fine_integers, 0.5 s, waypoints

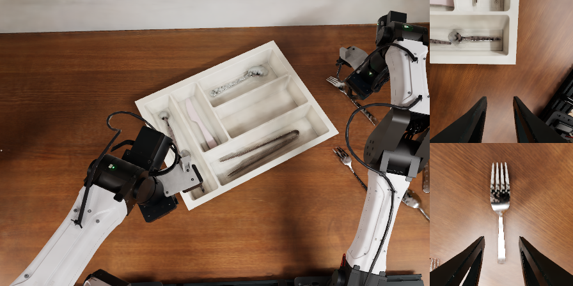R 502 -373 52, 6 0 -100, 59 -81 3, 44. L 203 134 137, 9 -18 -98, -90 -44 0, 35. Camera 27 35 894, 37 -2 -93, -3 -100 0
50244,-37348,5194,29707,9620,914,4435,20287,13448,13709,25688,-16008,2538,3477

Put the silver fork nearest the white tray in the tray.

50301,-37350,2270,29784,9785,464,4568,20287,13448,13709,25687,-16010,2553,3602
